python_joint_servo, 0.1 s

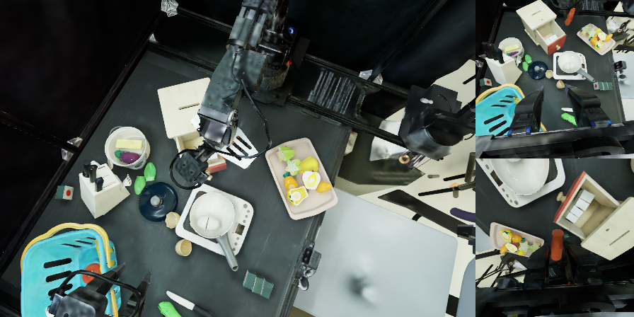R joints 1 -4 19 1 78 21, -20 -155 152, -2 -6 -100, 94 -33 0, 25. L joints 4 -36 46 3 35 -4, 34 159 213, 7 -70 -71, -99 -11 1, 42. Camera -108 -1 700, 11 -24 -96, -91 -41 0
right.servo_j([0.018, -0.066, 0.324, 0.025, 1.355, 0.371])
right.gripper.move(0.025)
left.servo_j([0.068, -0.631, 0.811, 0.048, 0.609, -0.071])
left.gripper.move(0.042)

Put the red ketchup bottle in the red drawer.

right.servo_j([-0.146, -0.022, 0.261, 0.037, 1.358, 0.523])
right.gripper.move(0.010)
